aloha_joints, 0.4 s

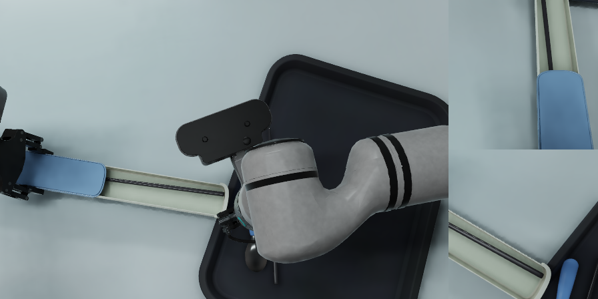R joints 78 102 -134 -97 -112 -93 258, 254 -17 91, 9 3 -100, 28 -96 0, 11. L joints -49 -70 139 42 62 79 -68, 347 276 64, -10 -40 -91, -97 26 -1, 50. Camera 155 27 826, 25 -3 -97, -10 -99 0
[-0.851, -1.226, 2.418, 0.724, 1.074, 1.383, -1.192, 0.78, 1.353, 1.777, -2.347, -1.691, -1.958, -1.616, 4.497, 0.17]

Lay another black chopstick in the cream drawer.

[-0.851, -1.226, 2.418, 0.724, 1.074, 1.383, -1.192, 0.12, 1.260, 1.767, -2.370, -1.797, -2.010, -1.654, 4.745, 0.15]
